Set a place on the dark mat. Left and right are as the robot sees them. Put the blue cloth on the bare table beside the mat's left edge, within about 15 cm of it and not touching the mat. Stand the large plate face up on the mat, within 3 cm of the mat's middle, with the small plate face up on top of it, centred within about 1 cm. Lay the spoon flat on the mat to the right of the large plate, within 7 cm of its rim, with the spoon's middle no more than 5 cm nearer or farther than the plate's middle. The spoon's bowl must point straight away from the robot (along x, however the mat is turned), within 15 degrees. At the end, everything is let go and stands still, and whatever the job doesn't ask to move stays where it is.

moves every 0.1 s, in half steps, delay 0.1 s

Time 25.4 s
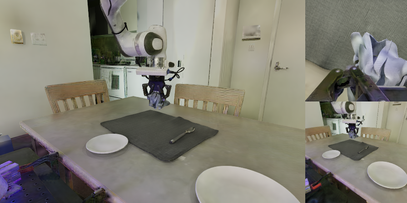C513 R505555451500600500407500538056e448428367

R502502504
R502502504
R502502504
R502502504
R502502504
R502502504
R502502504
R502502504
R502502504
R502502504
R502502504
R502502504
R479504513500504500490
R455504521500508500490
R432504530500512500490
R416502533502514500490
R410502532502516500490
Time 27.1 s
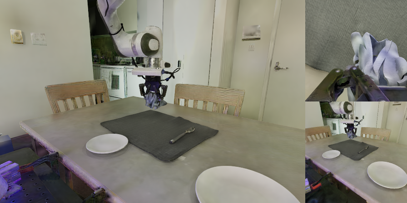C513 R498555456500600499409500542056e445428369

R411502526502516500490
R411502522500518500490
R413500517500518500490
R413498517502518500490
R413498517502518500490
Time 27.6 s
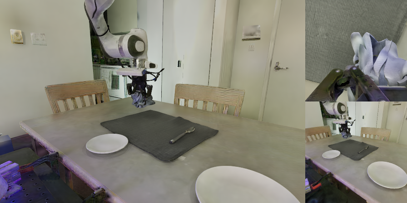C513 R481556464500600499414501551056e438428372

R411498518502518500490
R411496516502518500490
R411496518502516500490
R413496517502516502490
R413498517502518502490
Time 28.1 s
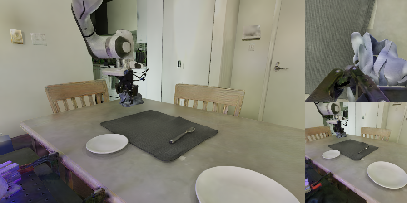C513 R464557470501600499420501560056e431428374

R415498517502518502490
R421510519500518502490
R431518516500518502490
R447522513500516502490
R469532512502514502490
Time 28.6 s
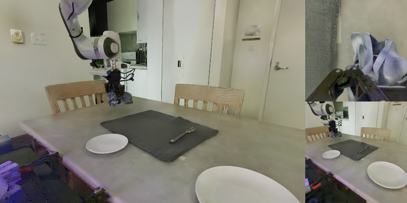C513 R449558474501600499427501568055e425429376

R485536509502512502490
R492536506502510502490
R494532506502510502490
R494526506502508504490
R492516506502506504490
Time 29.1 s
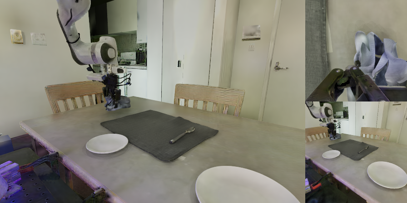C513 R447564474502600499430502572055e424432378

R492514506502504504490
R494516506502504504490
R494518504502504504490
R494518504
R494514504
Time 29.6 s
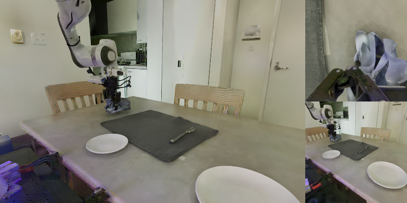C513 R447567475502600499431502572055e424433380

R494508504
R494502504
R492500504
R494500502
R496500500
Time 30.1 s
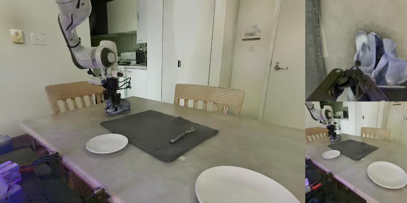C513 R446568475501600499432501574055e424434380

R498500498500498502534
R500500498500498502534
R500500498500498500534
R500500498500498500526
R500500498500498500517
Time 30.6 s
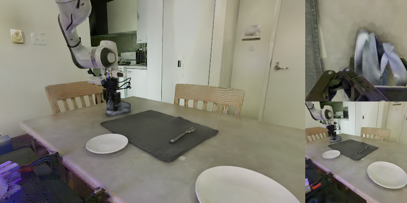C513 R446568475500600500432500574080e424434380

R500500498500498500509
hold
hold
hold
hold
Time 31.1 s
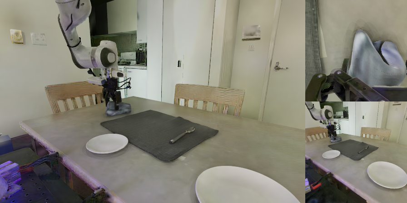C513 R446568475500600500432500573089e424434380

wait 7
R500470498
R500440498
R503400492496500496500
R507368482490500493500
R519378453483502489460
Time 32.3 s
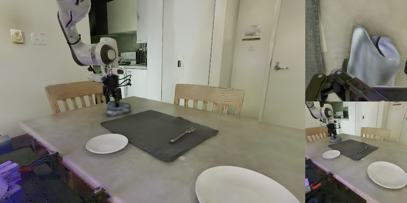C513 R447560477501600500432500573089e423431378

R530402430481502485460
R543446411479504483460
R550480399479504483460
R552500395481504485460
R552504395483504485465
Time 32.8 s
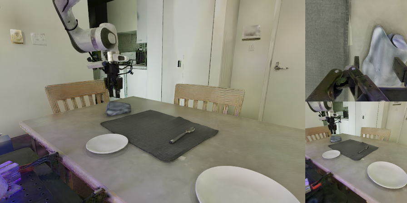C513 R454550465508599491432511572049e422423372

R550500397483504485474
R550494401485504485483
R548492405487504485492
R548492407487504485500
R546492407489502485500
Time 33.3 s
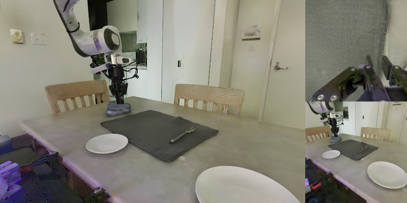C513 R464552449514597481434523571022e422419368

R546494409489502483500
R546494409489502483500
R547494411489502485500
R547494413489502485500
R549494415491502485500
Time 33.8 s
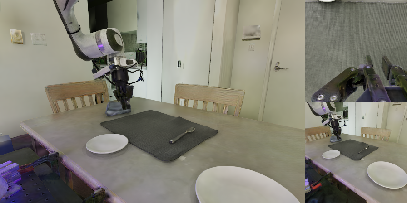C513 R473554433520594473436533569022e423416365

R549494415491502485500
R547494415491502485500
R547494415489502485500
R547494415489502485500
R547494417491502485500
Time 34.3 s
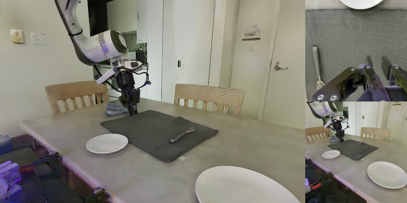C513 R483556417526590466439543567022e424415363

R547496419491500485500
R547496419491500485500
R547496419491500485500
R547496421491500485500
R547496421491500485500
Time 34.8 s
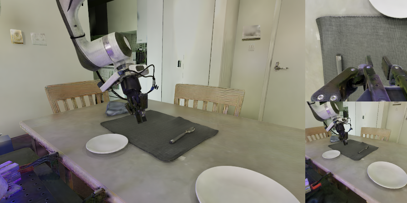C513 R493558401532586459442552563022e426414362

R547496421491500485500
R547496423491500485500
R549498423491500483500
R549500425491500483500
R551504425489500483500
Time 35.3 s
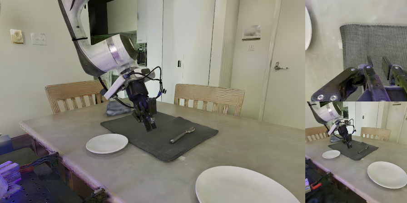C513 R502559385537580453447560560022e427414361

R553506425489500485500
R556508426489500485500
R558510426489500483500
R558510426489500483500
R557510424489498483500
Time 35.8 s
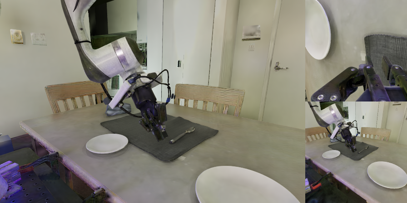C513 R510560370542574447451567556022e429416363

R559510424489498483500
R558510428489498485500
R545508449491498487500
R540508459493498488500
R536506466493498488500
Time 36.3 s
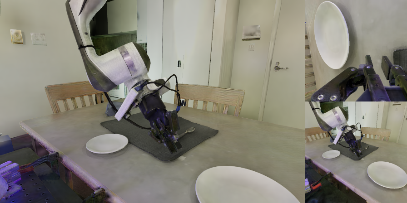C513 R518562357546567442456574551022e430419367

R534506468495498490500
R532504470495498490500
R529504478498498492500
R527502482498498492500
R523502485498498492500
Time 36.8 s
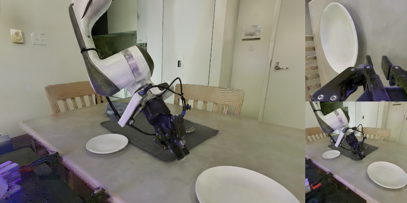C513 R522563351548564440458576549022e431422369

R523502487498498492500
R523502487498498492500
R525502486498498492500
R523502489500498494500
R520502495500498494500
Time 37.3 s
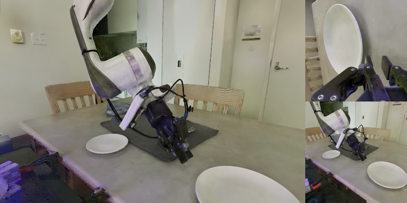C513 R523563348549563439459578547022e431423370

R518502499
R516500503500498494500
R516500503500498494500
R516500505500496494500
R514500505
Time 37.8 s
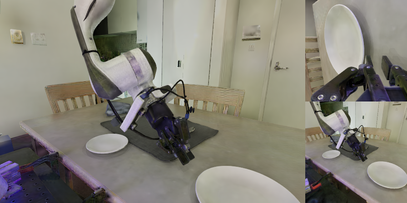C513 R524563348550562439460579547022e432424371

R512500503
R506502504
R502502502
hold
hold
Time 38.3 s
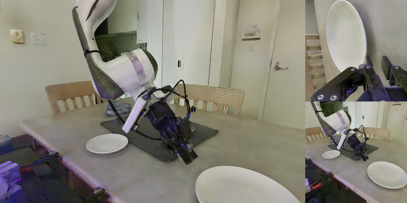C513 R526563348551561439461579546022e433425372

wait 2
R507508490
R519514477
R528520464
R535522458
R536518460
R534514466
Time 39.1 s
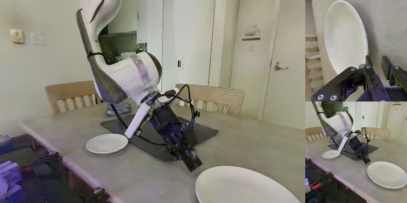C513 R529567342550562440460579547022e436428373

R530508474
R529504478
R527502478
R527502478
R519502483
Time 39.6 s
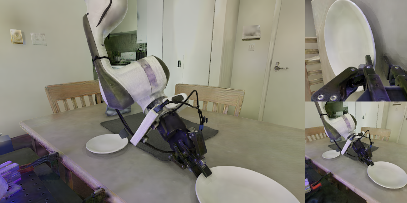C513 R533569338551561439460579547022e439431374

R513502487
R510502493
R506502496
R506502496
R506502496
R506502496500500500478
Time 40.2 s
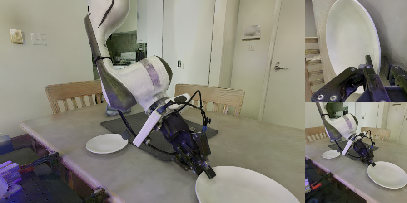C513 R535569337551561439461579547022e440432375

R504502496500500500478
R502502498500500500481
R502496500500500500490
R500494502502500500492
R500494502502500500492
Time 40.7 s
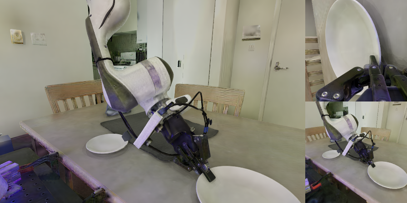C513 R535569337551561439460579547008e440433375

R500482502502500500492
R500468502
R498450504
R494432506
R490418507
R482406505
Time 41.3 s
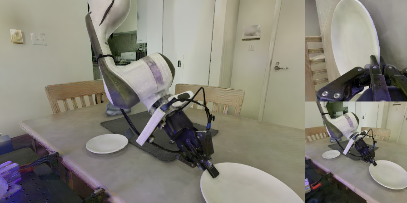C513 R537565337552561440462579548007e439430373

R480420499
R478436493496502504494
R477454489494502504494
R479466487494502504494
R481468487492502502494
